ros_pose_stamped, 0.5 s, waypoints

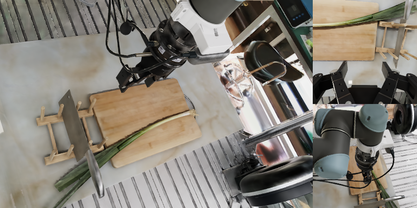R 571 -77 197, -1 -9 -100, 1 -100 9, 73. Camera 790 -390 759, -23 51 -83, 41 82 40
pose: {position: {x: 0.5710, y: -0.0769, z: 0.1974}, orientation: {x: 0.999, y: 0.004, z: -0.007, w: 0.045}}
gripper: {position: 0.0734}

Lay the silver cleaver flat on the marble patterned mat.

pose: {position: {x: 0.6248, y: -0.2000, z: 0.1281}, orientation: {x: 0.991, y: -0.013, z: -0.003, w: 0.131}}
gripper: {position: 0.0427}
